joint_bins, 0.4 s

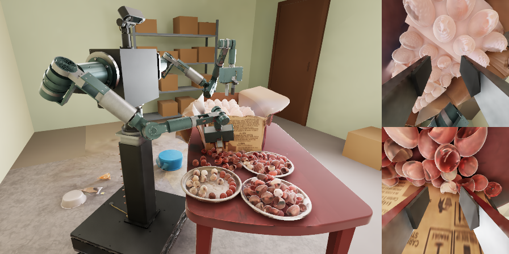R joints -45 108 46 -49 42 73 115, 453 154 64, -1 50 -87, -95 -26 -14, 43. L joints -141 -72 121 -111 -58 138 -23, 450 374 327, 0 0 -100, -58 -82 0, 40. Camera 672 -925 578, -32 88 -34, 94 34 0

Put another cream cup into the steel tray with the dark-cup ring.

133 130 118 139 137 119 129 132 128 128 128 128 128 128 128 128
